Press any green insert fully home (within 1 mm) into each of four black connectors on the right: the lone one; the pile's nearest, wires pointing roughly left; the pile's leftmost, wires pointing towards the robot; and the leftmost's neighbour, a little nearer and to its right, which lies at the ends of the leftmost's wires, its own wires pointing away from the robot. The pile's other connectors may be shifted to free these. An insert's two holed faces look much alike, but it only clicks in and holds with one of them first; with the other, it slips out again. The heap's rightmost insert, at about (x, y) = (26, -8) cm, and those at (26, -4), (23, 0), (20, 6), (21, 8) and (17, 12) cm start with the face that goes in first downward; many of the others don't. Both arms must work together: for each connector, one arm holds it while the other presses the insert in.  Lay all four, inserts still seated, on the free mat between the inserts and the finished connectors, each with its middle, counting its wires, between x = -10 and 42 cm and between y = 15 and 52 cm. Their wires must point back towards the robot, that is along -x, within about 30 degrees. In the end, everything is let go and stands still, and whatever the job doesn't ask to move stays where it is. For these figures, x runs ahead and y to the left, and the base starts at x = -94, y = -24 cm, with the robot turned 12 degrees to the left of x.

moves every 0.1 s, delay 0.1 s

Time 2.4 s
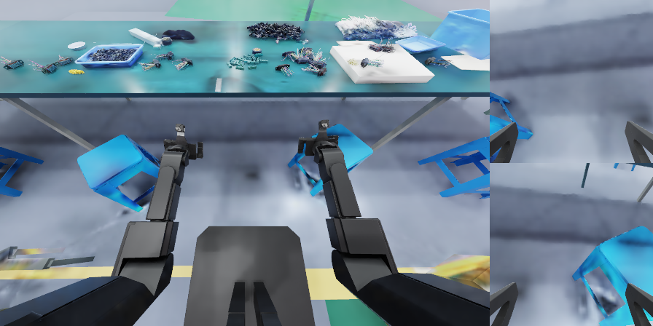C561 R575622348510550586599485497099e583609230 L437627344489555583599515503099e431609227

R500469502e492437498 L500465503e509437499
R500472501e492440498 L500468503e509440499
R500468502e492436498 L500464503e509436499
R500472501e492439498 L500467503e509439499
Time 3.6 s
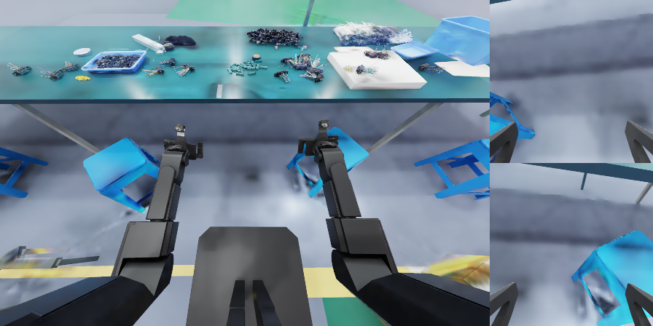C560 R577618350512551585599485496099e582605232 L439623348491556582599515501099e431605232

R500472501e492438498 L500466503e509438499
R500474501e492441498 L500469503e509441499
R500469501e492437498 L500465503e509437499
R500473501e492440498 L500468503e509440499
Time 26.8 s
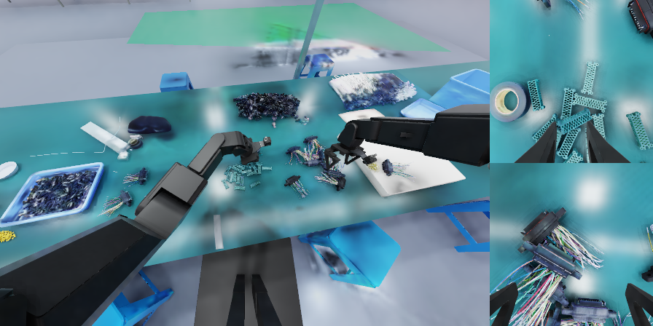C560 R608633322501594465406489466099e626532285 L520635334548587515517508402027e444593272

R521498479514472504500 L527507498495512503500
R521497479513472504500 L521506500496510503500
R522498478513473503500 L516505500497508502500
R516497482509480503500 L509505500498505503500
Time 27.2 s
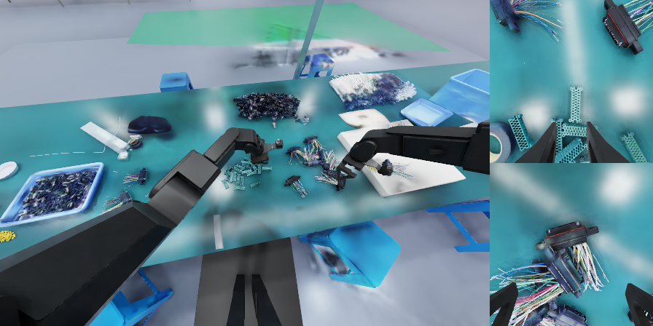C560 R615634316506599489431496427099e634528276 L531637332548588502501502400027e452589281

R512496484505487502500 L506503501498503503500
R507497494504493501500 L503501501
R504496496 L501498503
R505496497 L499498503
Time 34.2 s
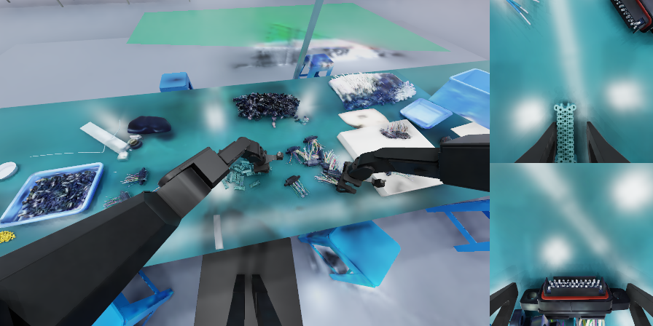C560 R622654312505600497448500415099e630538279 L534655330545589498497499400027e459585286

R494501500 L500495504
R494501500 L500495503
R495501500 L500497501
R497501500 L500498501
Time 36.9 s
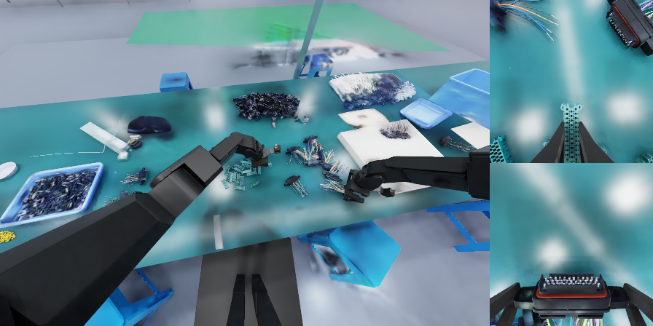C560 R623650300505600495449499414093e637533271 L533646333555584500501499400012e453585284

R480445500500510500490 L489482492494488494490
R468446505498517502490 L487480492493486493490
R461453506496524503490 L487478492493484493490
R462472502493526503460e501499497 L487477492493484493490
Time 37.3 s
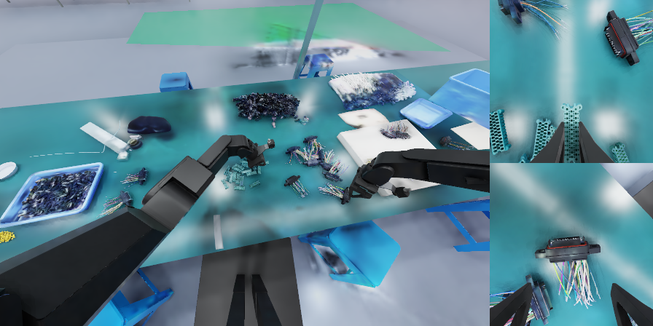C560 R616634297507599487432496427063e642525265 L528640331560580502519488403012e447592276

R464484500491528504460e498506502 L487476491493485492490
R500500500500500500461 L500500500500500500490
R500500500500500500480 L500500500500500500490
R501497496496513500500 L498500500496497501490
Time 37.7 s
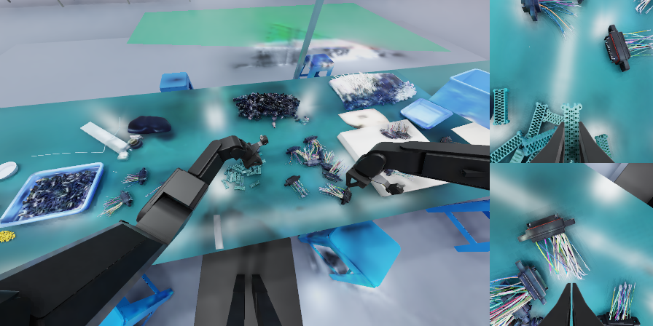C560 R608629299503598483421492440001e642526265 L524635329564576506529482406012e444596268

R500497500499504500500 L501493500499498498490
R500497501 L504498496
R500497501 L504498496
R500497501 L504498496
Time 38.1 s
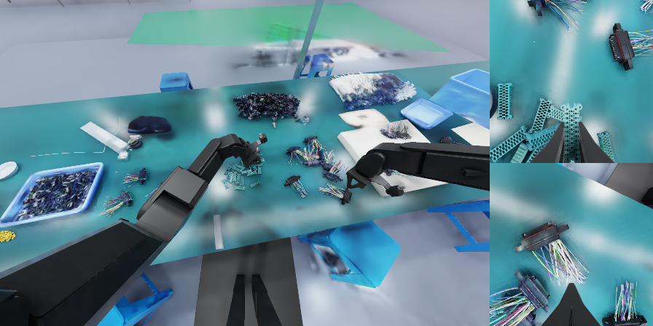C560 R608629297501598478415490449000e642526265 L523636330563578505532480407012e444596269

R504497501503496500535 L504498496
R509498500506492499535 L504498496
R519499497510485497540 L504498497
R527499492512479496540 L503498499
R530504487511479497540 L503497500
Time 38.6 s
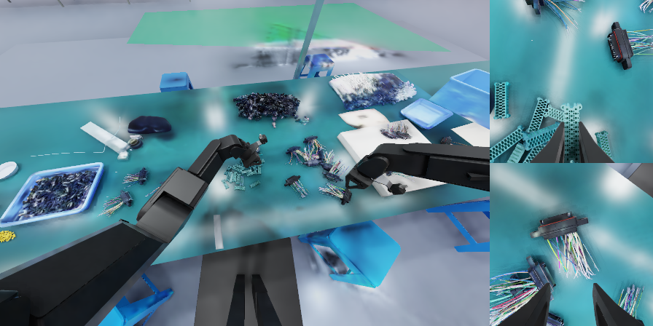C560 R612629300507599492426500432046e643525262 L523636329563578504532479408012e444596268

R528509488511480498540 L502498500
R518522489506489498531 L501498500
R512534487501497498518
R507539491499499499506
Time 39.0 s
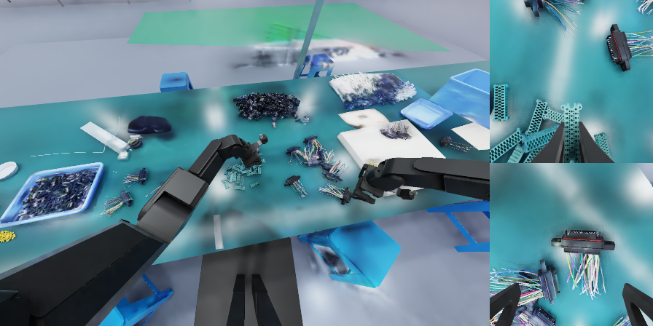C560 R620635298509599509444513418097e645525258 L523636329563577504532479407012e445596268

R501537498
R501524500
R504514499
R504505498
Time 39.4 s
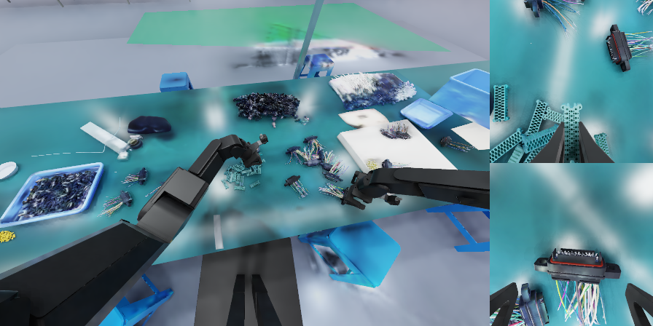C560 R620646297509599508445512417099e642531263 L523636329563577504532479407012e445596268

R502503498
R499502498
R499502498
R499502498
R499502498
hold
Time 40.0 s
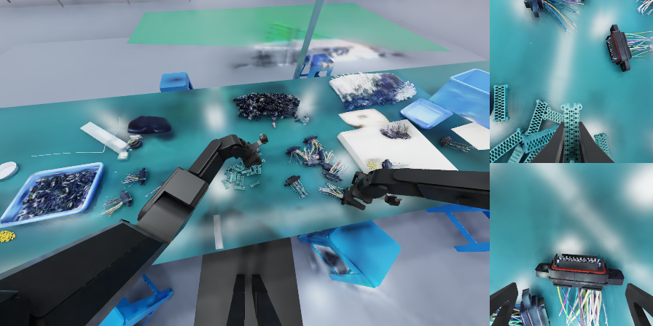C560 R621647297510599508445512418099e642532263 L523636329563577504532479407012e445596268

hold
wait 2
R499502499497500501500
R499505498495501503500
R499505500496502503500
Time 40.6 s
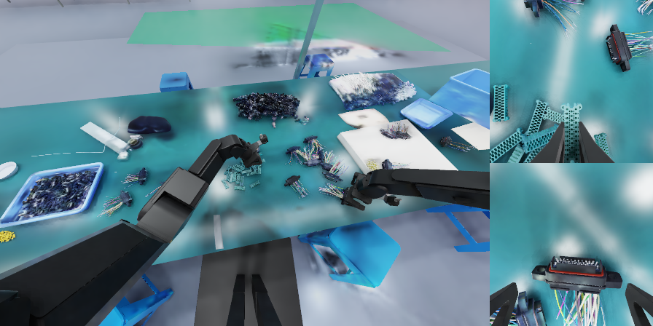C560 R621648296509599506445510417099e641533264 L523636329563577504532479407012e445596268

R502504501497502501500
R501502500
R501500500
hold
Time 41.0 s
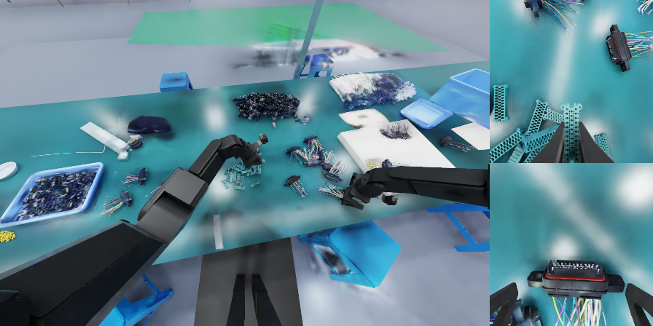C560 R621650296507600503444506417099e640534266 L523636329563577504532479407012e445596268

R500498498
R500498499
R500498499
hold
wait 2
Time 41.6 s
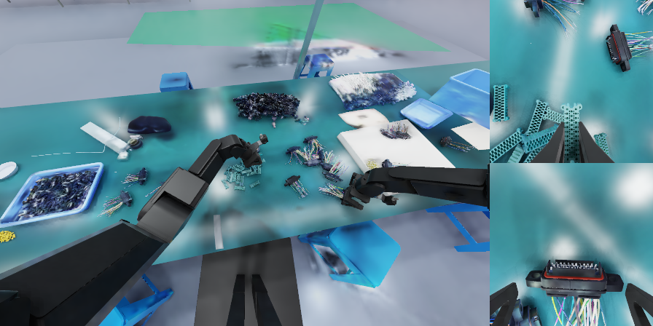C560 R621650296507600502444506418099e640534266 L523636329563577504532479407012e445596268

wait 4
R500499500500500501500
hold
R501501500498501501500
hold
R502502502499500501500
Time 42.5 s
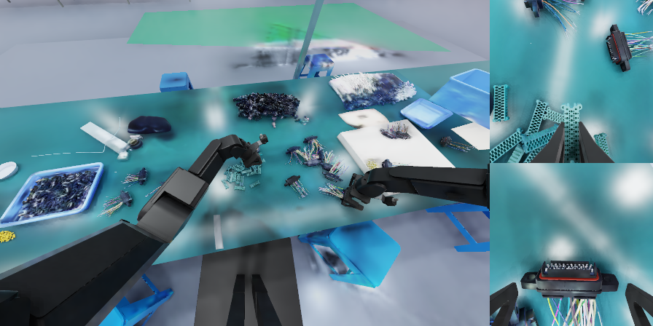C560 R621650295505600500443503418099e640534266 L523636329563577504532479407012e445596268

R498502502498500502500
R498504503
R497505504
R496507502
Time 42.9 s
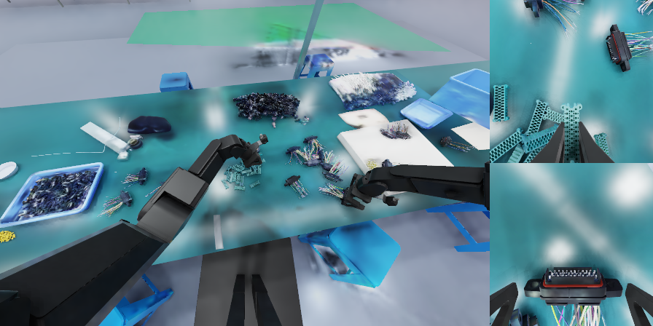C560 R622651296504600498442501419099e640534267 L523636329563577504532479407012e445596268

R496508499
R496509498499498500500
R496508499
R496506500
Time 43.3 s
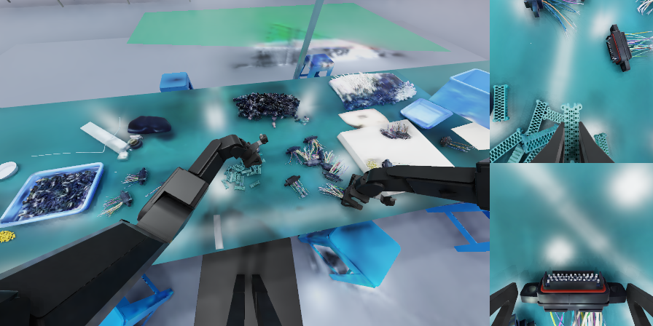C560 R621653296504600498442501419099e639536268 L523636329563577504532479407012e445596268

R497503500
R497502499
R497502499
R497502499
R497502499
R497501499
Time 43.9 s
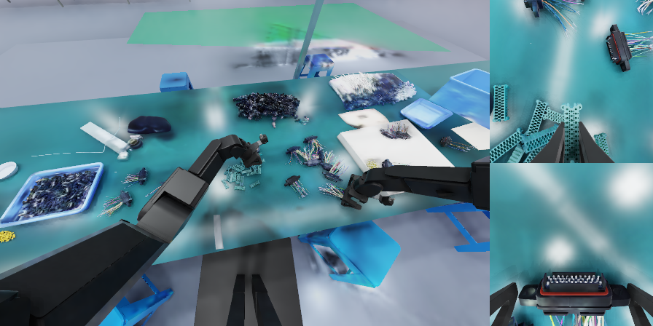C560 R621654296504600498442501419099e638537268 L523636329563577504532479407012e445596268

hold
hold
hold
R500500499499500500460
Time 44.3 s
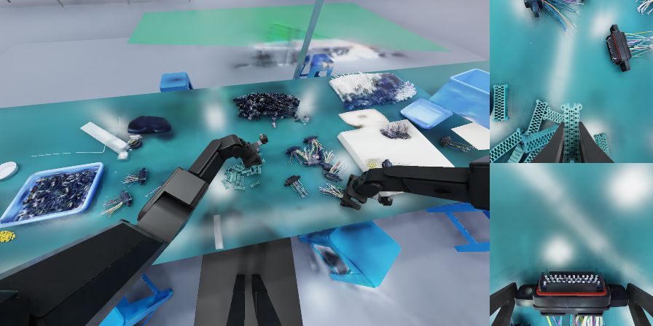C560 R621655296504600498443500418099e638537269 L523636329563577504532479408012e445596268

R500500500499500500460
R500499500500500500460
R500499500500500500460
R500499500500500500460
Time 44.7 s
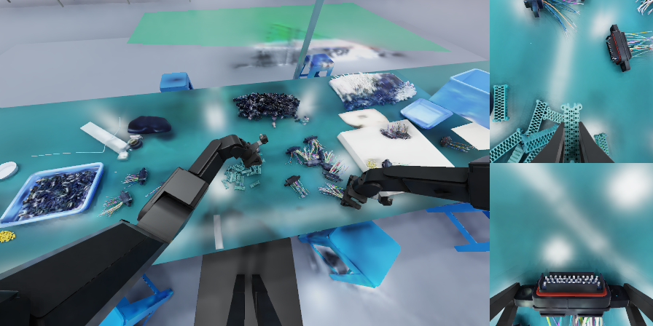C560 R621655296504600497443500418093e638537269 L523636329563577504532479407012e445596268

R500489500 L499497499500498499490
R500479500 L498495499499497499490
R495464500500502500490 L495492498498495498490
R495453505501506500490 L492489499497493497490
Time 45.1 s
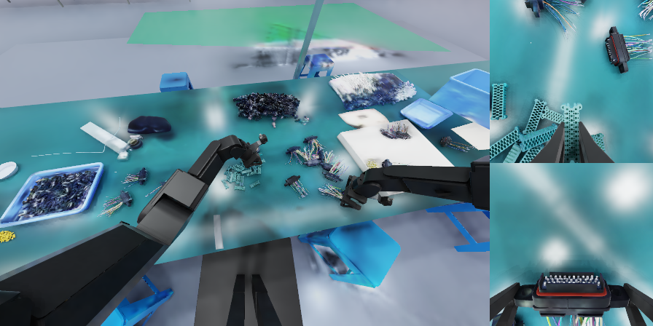C560 R619652294505600495444498417093e639535268 L523635329564577505534477409012e444597266

R485443506501512501490 L490484498496490496490
R475437509500515500490 L486483498495488496490
R464448509497521503490 L484480497495487495490
R461465507494528505490 L482479497495487496490
